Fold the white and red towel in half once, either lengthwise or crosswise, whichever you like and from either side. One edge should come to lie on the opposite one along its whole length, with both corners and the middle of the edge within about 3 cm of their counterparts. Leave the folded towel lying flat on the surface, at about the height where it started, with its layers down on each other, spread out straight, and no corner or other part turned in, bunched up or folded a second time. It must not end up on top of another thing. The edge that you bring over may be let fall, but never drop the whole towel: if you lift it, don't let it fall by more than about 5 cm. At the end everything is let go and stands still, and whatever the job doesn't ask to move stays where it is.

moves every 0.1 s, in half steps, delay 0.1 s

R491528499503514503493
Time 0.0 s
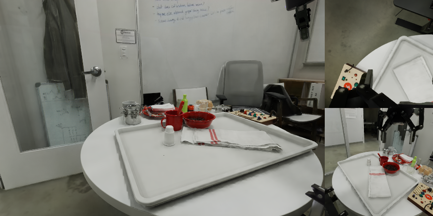C515 R622482392527596492434512425084e624395282

R484558495506530506493
R482558497506528506495
R480572496507536508494
R478578496509542510494
R482562497509534508500
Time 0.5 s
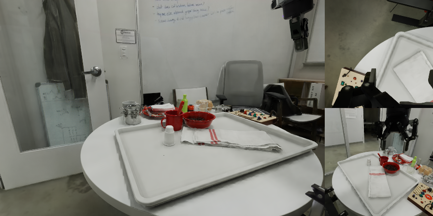C515 R619491391524597491425513435073e623395283

R482570495509538508494
R478576496509542510493
R482560497509536508493
R482568495509538508492
R480574496509544510494
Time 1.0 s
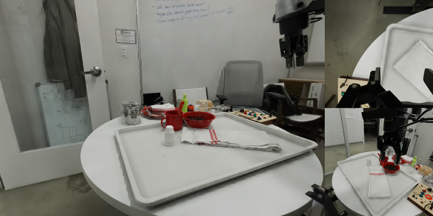C515 R615505391518598491411512455061e622395287

R482558495509536508500
R482568495509538510494
R478574496509542510493
R482560497507536508495
R482568495507538508493
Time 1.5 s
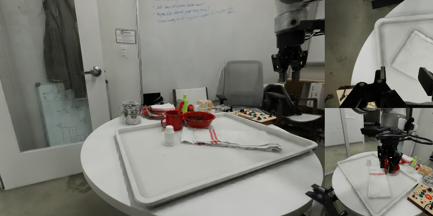C515 R612516390511599493404509475050e621395290

R480574496509542510493
R484560497509536508495
R486564494506536506494
R484560495506536506494
R482558497507536508495
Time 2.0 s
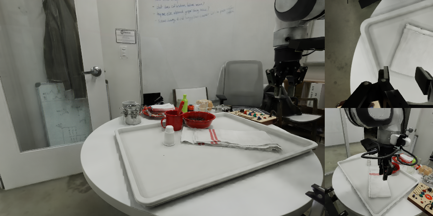C515 R609528389506600495400506496039e619396295

R487544498506526506500
R487538498506524505493
R487532500506522505493
R487528498504520505493
R489526497503518503500
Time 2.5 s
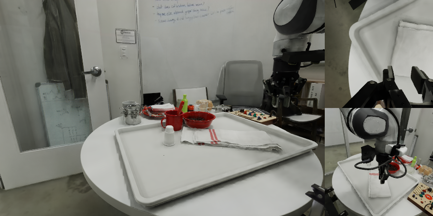C515 R606537388502600498401503511030e617397299

R489524497503516503500
R489522499503516503500
R489522499503514503500
R489522499503514503500
R491518499503512503500
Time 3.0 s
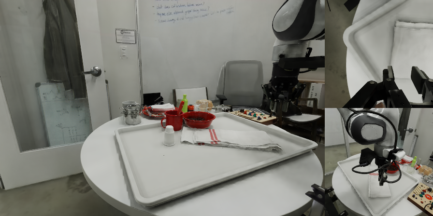C515 R605541388501600499402501518030e616398302

R491512499501510502500
R493506498501508502500
R494502500501506502500
R494500500
R494500500
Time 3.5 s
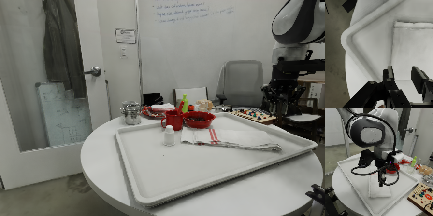C515 R605542388501600499402501521030e616398303

R494500500
R496500499
hold
hold
hold
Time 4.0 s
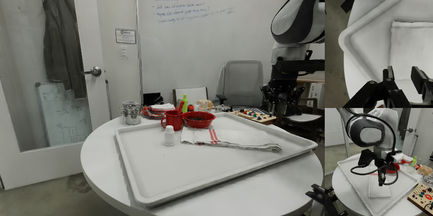C515 R604542388500600500403500522030e615398303

hold
R500530500
R500560500
R500570500
R502588499
R503592503
R504584505500496500500
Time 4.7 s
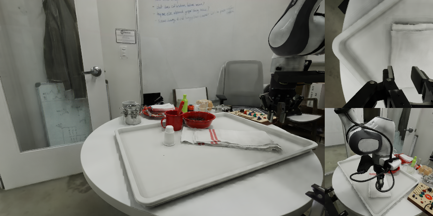C515 R604551387500600500403500525030e613401310

R504578507
R505566509
R504554513500494500500
R503544516498494501500
R503536518498494501500
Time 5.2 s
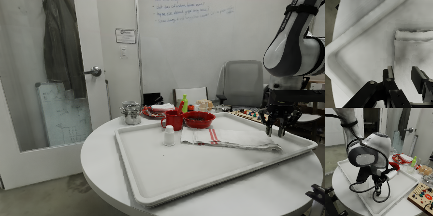C515 R604565385500600500403500526030e609407321

R503524518500494500500
R503522518500494500500
R503520516500494500500
R503522516500494500500
R505524515499494503500
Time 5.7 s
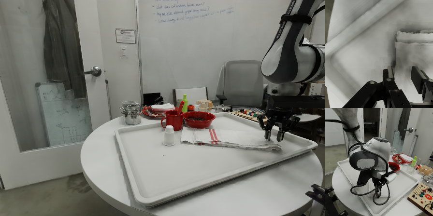C515 R603569386501600500403501526030e608409325

R505522515499494503485
R505520515499492503485
R506514513500492500474
R505514511500494500483
R503512510498494501485
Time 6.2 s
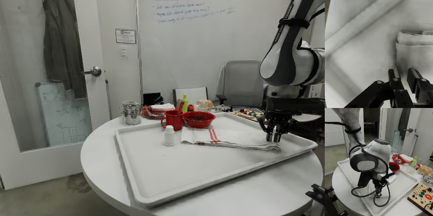C515 R604570387500600501403500526009e608411326

R503512510498494501490
R503510510498494501490
R503510510498494501490
R504510507
R503510503
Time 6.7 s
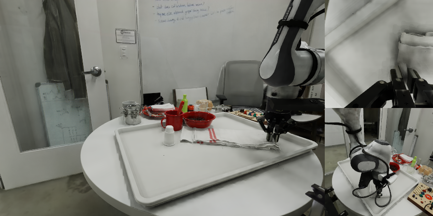C515 R604571388500600501403500523009e608411327

R503510501
R502508499
R502508499
R504508499
R504508499
R504508499
R504508499
R504508499
R504508499
R504508499
R504508499
R504508499
R504508499
R504508499
R504508499
R503482497
R503454497
R502418493497498499491
R501382489497494499491
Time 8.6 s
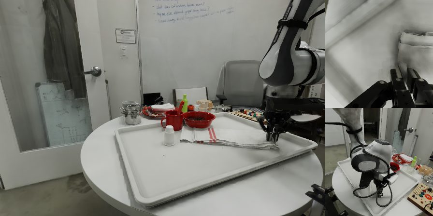C515 R604570388500600501403499523009e609410326

R497350482497492499491
R494330473498492501491
R494326460498492501491
R495330449498492501491
R498350446499492498491
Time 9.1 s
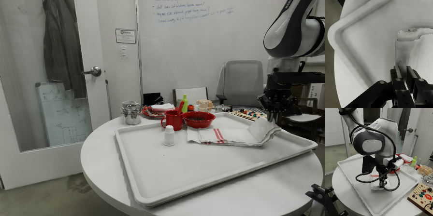C515 R603545390499600500401499515009e614400308

R498368446499492498491
R499402450
R501430456
R505460461
R506478467
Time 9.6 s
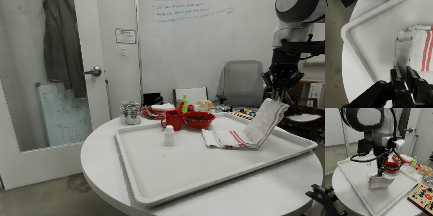C515 R601528387498600501401498510009e619395292

R506486471
R506488473
R505488475
R504488478
R502488485
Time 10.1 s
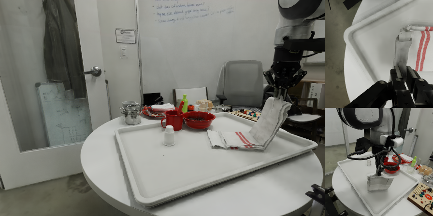C515 R602527385500600500401500511009e620395289

R501492491
R501496497
hold
R501504502
R499504504
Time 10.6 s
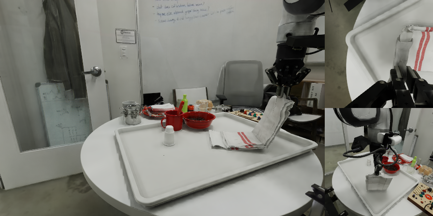C515 R602526383500600500401500512009e622395286

R499504504
R499504504
R499504504
R499504504
R499504504
R499502504
R499502504
R500500506
R500500506
R500498506
R500498506
R499498504
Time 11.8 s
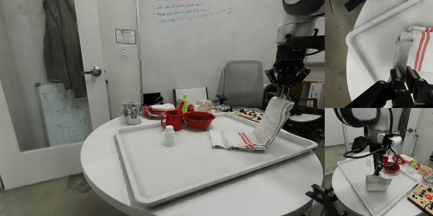C515 R602526383500600500401500512009e621395287

hold
hold
hold
hold
R470500503499498496491
R441498506500498492491
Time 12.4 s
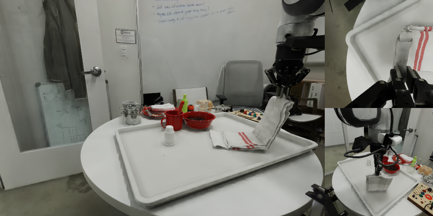C515 R602526383500600500401500512009e621395287

R423498507498500488491
R410502507498502486491
R408508506495502485491
R418510507495502485491
R421518508495502485491
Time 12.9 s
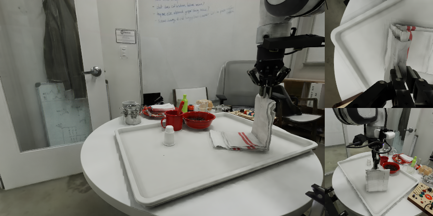C515 R587526385506600501401506510009e617395291

R421526510495504485491
R425530509493504485491
R425538509493504483491
R426546511495504483491
R432548511495502483491
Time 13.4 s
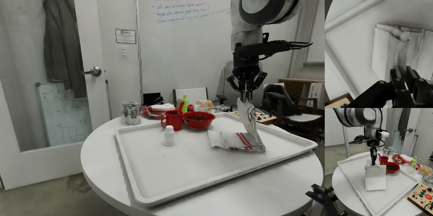C515 R572531386514599500401514510009e609398300

R434558510495502483491
R436564509495504483491
R442562510495504485491
R449570510497504484491
R455570510497502484491
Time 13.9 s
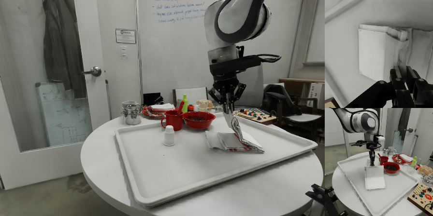C515 R559542387522598499403522510009e599404311

R463566507497502484491
R471552507496502487491
R479542507496504487491
R487534506496504487491
R493528504498504488491
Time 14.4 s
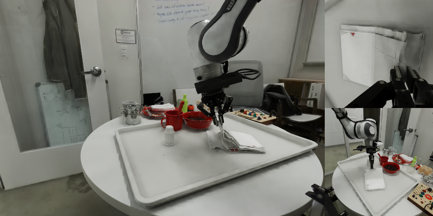C515 R551553388528596497405529510009e590412320

R495524504498502488491
R498520501499502490491
R500514500499502490491
R502512499498502492491
R503512501498502494491
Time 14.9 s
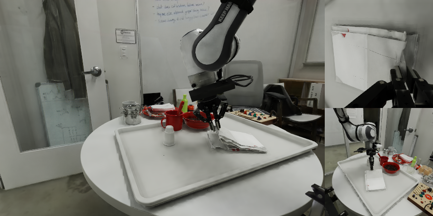C515 R549558388532595497406532509009e586416323

R503514501498502494491
R504510501
R504504499
R506500498
R506496498
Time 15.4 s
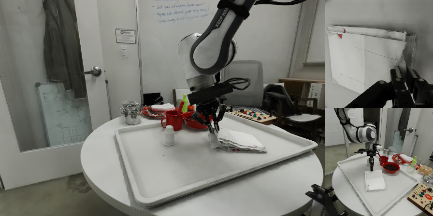C515 R549560389532595496406533509009e585417324

R506496498
R506496498
R506496498
R506498498
R504498499
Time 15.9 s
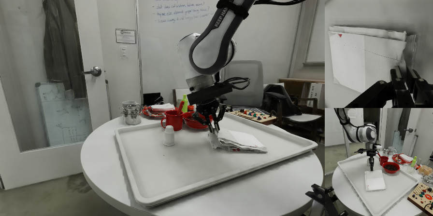C515 R549560388534594496407534510009e585417324

hold
hold
R500500500500500500521
R500500500500500500521
R500500500500500500520
